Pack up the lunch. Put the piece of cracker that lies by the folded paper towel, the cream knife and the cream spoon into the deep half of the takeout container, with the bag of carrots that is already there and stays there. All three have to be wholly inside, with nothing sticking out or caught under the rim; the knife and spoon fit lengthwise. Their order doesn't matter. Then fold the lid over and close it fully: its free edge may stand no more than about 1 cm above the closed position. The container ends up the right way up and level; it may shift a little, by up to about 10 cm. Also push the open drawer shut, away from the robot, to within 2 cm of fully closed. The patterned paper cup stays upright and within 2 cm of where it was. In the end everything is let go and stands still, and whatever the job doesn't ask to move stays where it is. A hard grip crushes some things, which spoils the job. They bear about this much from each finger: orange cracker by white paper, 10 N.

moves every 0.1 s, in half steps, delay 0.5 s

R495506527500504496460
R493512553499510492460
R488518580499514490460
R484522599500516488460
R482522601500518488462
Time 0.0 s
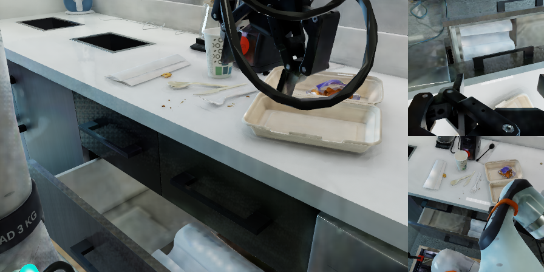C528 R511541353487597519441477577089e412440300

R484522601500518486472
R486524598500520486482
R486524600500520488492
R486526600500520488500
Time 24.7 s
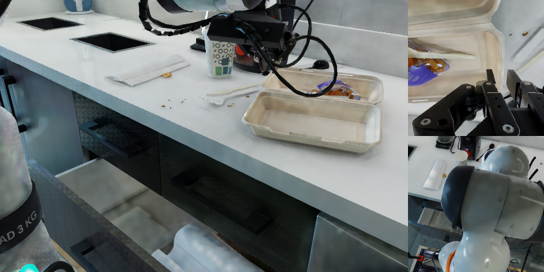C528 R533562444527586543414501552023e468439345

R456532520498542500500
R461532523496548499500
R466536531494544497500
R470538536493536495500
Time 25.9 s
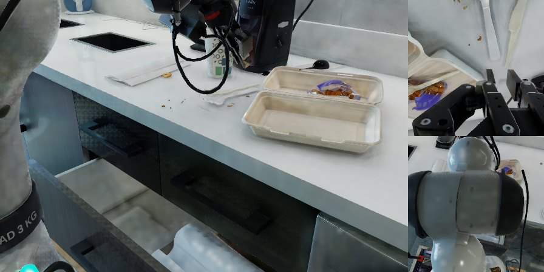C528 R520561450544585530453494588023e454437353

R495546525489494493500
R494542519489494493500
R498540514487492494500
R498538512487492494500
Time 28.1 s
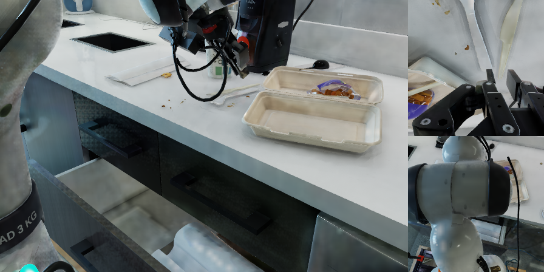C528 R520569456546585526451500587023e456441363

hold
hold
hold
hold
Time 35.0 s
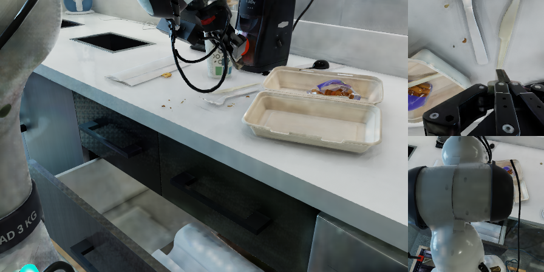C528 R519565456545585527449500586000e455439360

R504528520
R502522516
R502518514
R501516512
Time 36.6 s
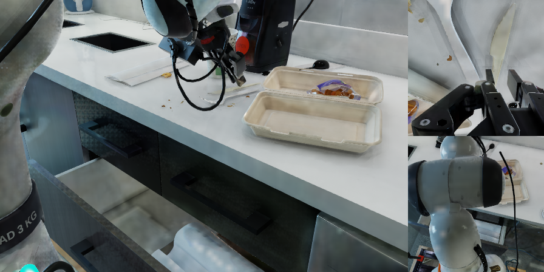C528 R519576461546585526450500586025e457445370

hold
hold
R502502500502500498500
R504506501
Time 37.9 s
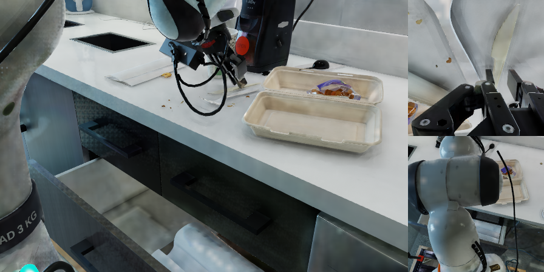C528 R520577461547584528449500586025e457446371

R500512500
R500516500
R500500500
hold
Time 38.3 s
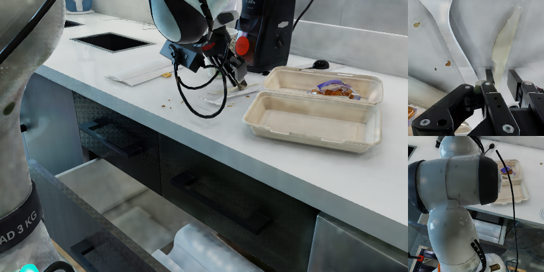C528 R520578462547583528449500586025e457447372

hold
hold
R500502500
R500506500
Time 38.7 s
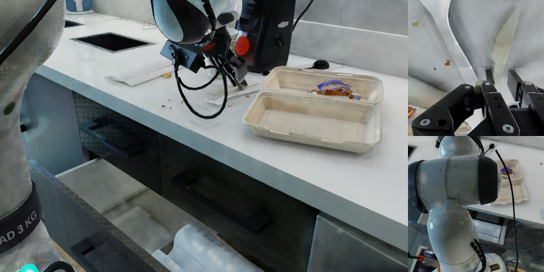C528 R520578462548583529449499586025e457447372

R500506500
R500506498
R500506498500498500475
R500506498500498500475
R498506498500498500478
R498506498500498500489
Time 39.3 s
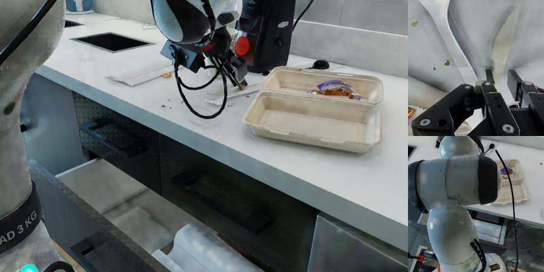C528 R520578462548583529450499586025e457447373

R498506498500498500490
R498506498500500500490
R498506498
R500506498
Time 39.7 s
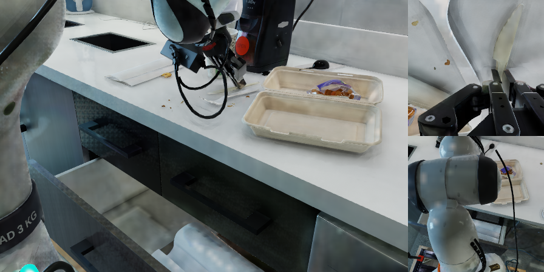C528 R520578462548583529450499586010e457447373

R500506498
R500506498
R500506498
R498506498
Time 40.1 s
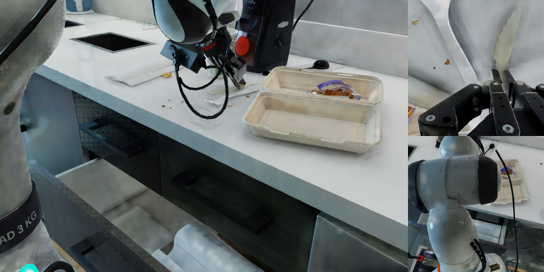C528 R520578462547583529449499586010e457447373

R498506498
R498506498
R498506498
R498506498
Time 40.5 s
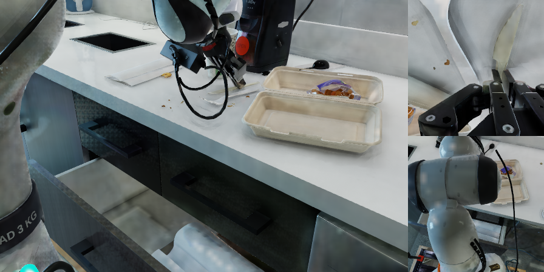C528 R520578462548583529449499586010e457447372

R498506498
R498506498
R500498496
R501490494
R502474488
R506456481
R507438477
R506420471
R504416467
R502422466
R498440468
R494458470
R493472475
R493478477
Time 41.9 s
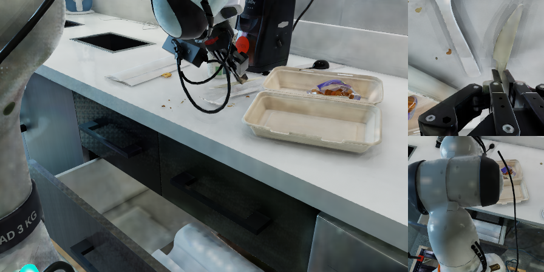C528 R522574462547583530449498586010e457445370

R496478480
R498476480
R498476484
R498482486
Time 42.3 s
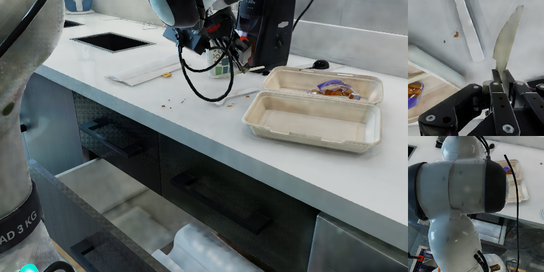C528 R522568460547583531449497586010e456442365

R499490492
R500498496
hold
R500506504
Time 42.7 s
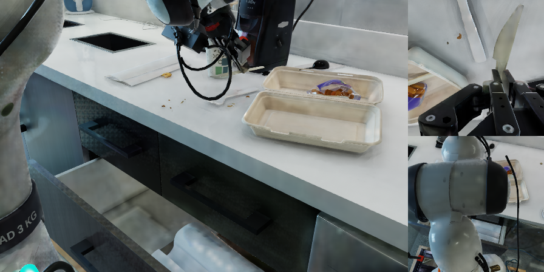C528 R522567459547583529450498586010e456441364

R501504506
R503504506
R503504506
R503504506
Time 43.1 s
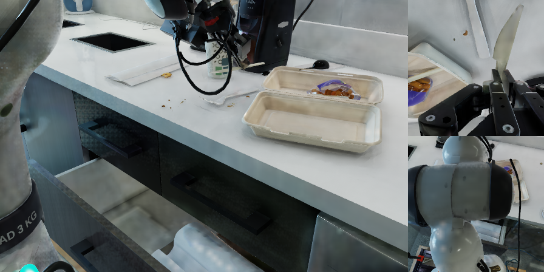C528 R521565457548583529449499586010e455440361

R503504506
R503504506
R503504506
R503502506
R503500506
R503498506
R502498504
hold
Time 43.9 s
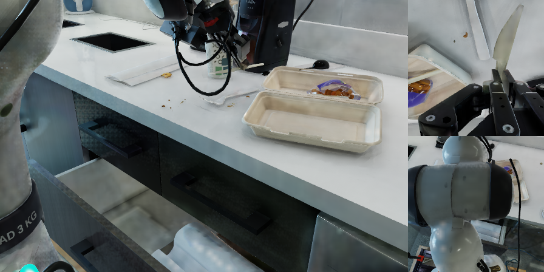C528 R521565457547583528449499586010e455440361

hold
hold
hold
R507498495500486500490
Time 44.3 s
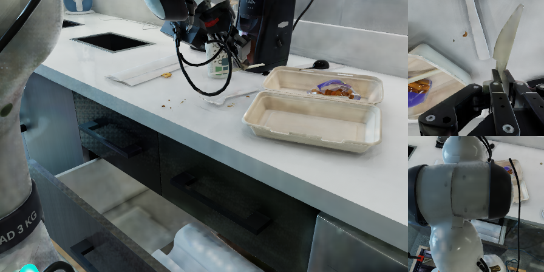C528 R521565458548583528449500586010e455440361

R519496490500470500490
R530494484500456500490
R539494475500448500490
R539496471500444500490
R527498472500448502490
R511498478500458502490
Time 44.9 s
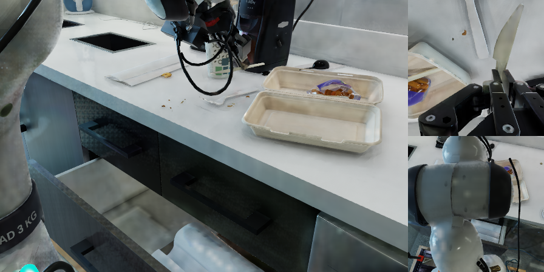C528 R522565458547583530447500585010e456440361

R504500483500464502490
R500496486502466500490
R500498486502466500490
R504494485502468500490
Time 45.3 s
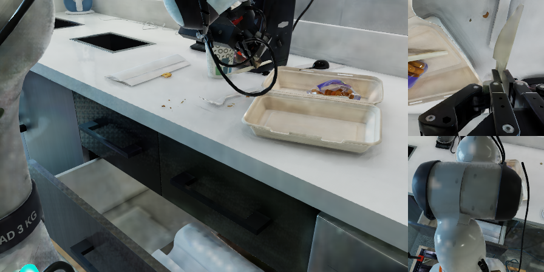C528 R529564456539583540429500570010e461441359

R508498483502466500490
R508496485502470500490
R514498482500462500490
R516500482500454502490
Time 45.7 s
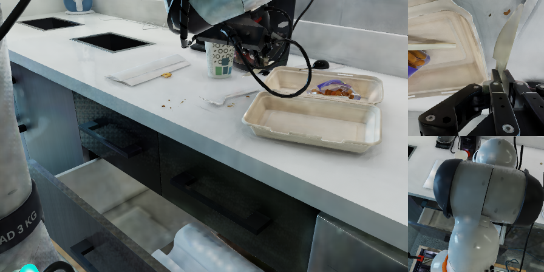C528 R532564454531584545417500556010e470442353

R522496483500446502490
R531492488504444503490
R533490494507442505490
R530490498509440505490
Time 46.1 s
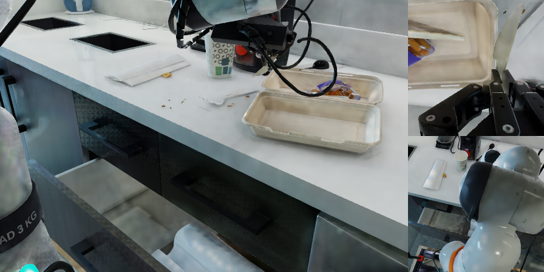C528 R534562452524583550410500543010e479444343

R524490501509438507490
R522490501509438507490
R520488501509438507490
R522488499509438505490
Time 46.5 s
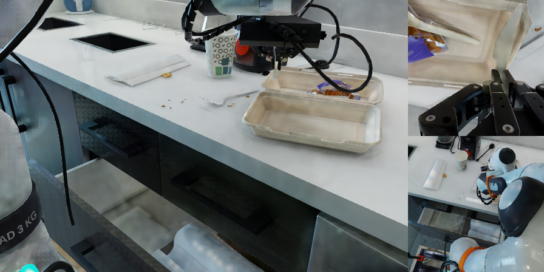C528 R539562447512585551402502521010e491451326

R522490497506438503490
R523490493506440503490
R523490491504440503490
R522500495504446501490
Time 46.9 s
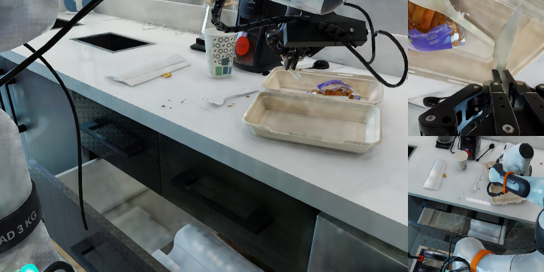C528 R545561444496585553400500493010e503465311

R520512499502450502490
R511528507502464500490
R501536512500478500490
R497540510500488500490
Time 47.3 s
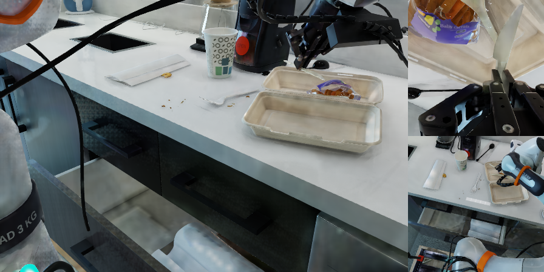C528 R549560442479584551407499464010e509478306

R495536507498492498490
R498530502496494499490
R500528502496494497490
R502528502495496495490
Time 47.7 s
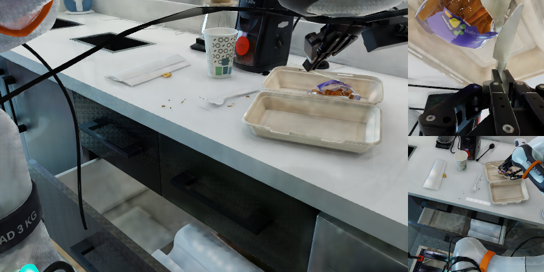C528 R553561440468582547416499446010e513485308

R500528502495496495490
R502530502497496494490
R502526504497496494490
R505522505497496494490
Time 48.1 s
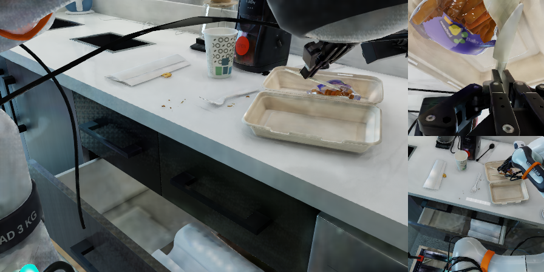C528 R552565441466581547418498443010e514489309

R505516507497498494490
R505514507497498492490
R505512505497498492490
R505512505497498492490
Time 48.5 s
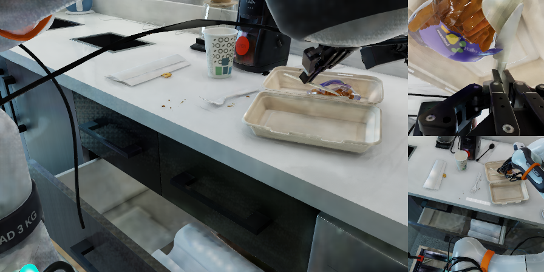C528 R552568440465581546418497443010e515489309

R504510503497498492490
R504508501497498494490
R504504498
R505500495
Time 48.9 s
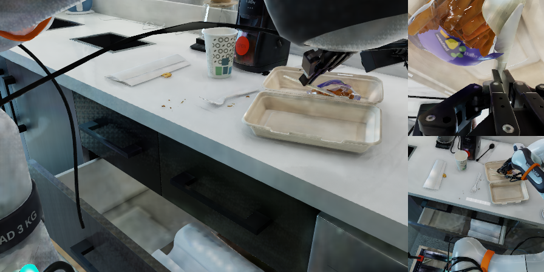C528 R552569441464581546418497443010e515490310

R503498494
R501498494
R500500496
hold
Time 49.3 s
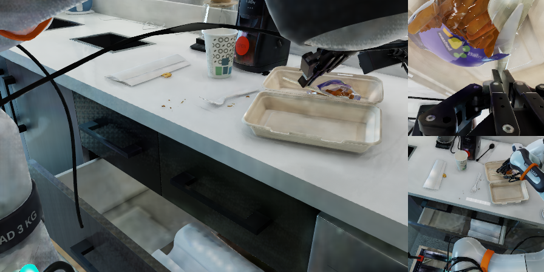C528 R552570442465582546419498442010e515490311

R496502499
R494500501
R494500501
R494500501
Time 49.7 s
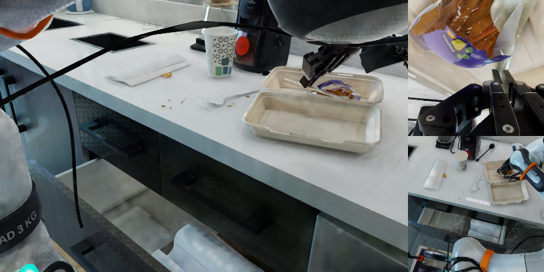C528 R553570441467583545419499442010e515489311

R496500500
R496500500
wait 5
R498498500500500500514
R498498500500500500509
R498498500500500500509
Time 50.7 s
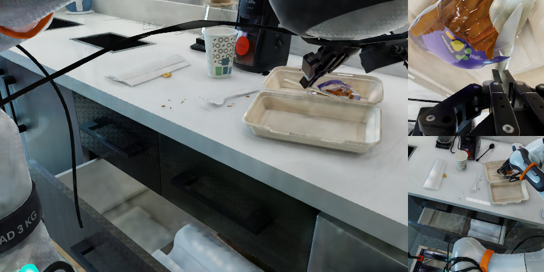C528 R553570441467583545419499442009e515489311

hold
hold
hold
hold
hold
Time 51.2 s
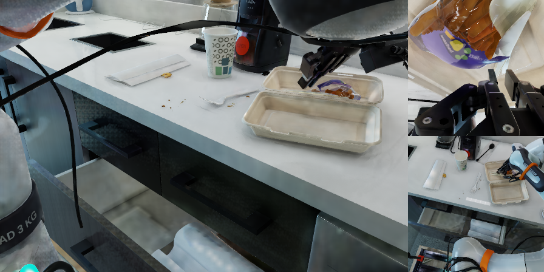C528 R552570441467583545419499442018e515489311

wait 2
R500472498
R498444498
R472424503496500499523
R444416505491500495523
R418434504485500492520
R405456502481500490509
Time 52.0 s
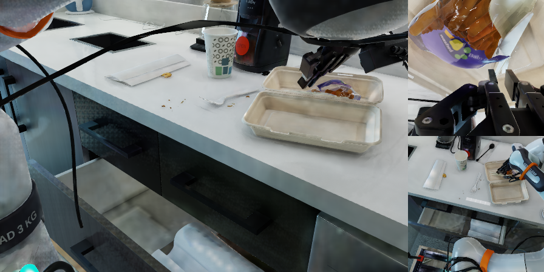C528 R552570441467583545419499442018e515488311

R404474502481500490500
R433486498485502492500
R437488500487504492500
R436484504489504491500
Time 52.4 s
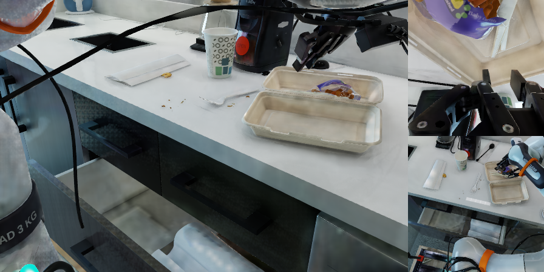C528 R549560444467583546419500442036e513483311

R425478509489504489500
R442480507491504491500
R441478509489504489500
R439476514488504487500
